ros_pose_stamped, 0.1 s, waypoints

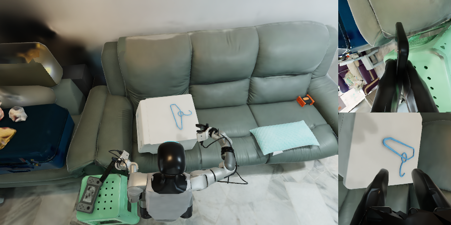R 351 -185 839, 56 63 -53, 59 15 79, 33. L 164 352 727, 22 63 -75, -35 -67 -66, 9. Camera -156 -20 1904, 51 1 -86, -2 -100 -2
right_pose: {position: {x: 0.3508, y: -0.1850, z: 0.8389}, orientation: {x: 0.446, y: 0.753, z: 0.474, w: 0.090}}
right_gripper: {position: 0.0325}
left_pose: {position: {x: 0.1640, y: 0.3518, z: 0.7273}, orientation: {x: -0.912, y: 0.206, z: -0.040, w: 0.353}}
left_gripper: {position: 0.0090}

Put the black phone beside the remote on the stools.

right_pose: {position: {x: 0.3505, y: -0.1847, z: 0.8388}, orientation: {x: 0.442, y: 0.757, z: 0.474, w: 0.086}}
right_gripper: {position: 0.0340}
left_pose: {position: {x: 0.1173, y: 0.3736, z: 0.7159}, orientation: {x: -0.927, y: 0.144, z: 0.000, w: 0.346}}
left_gripper: {position: 0.0000}
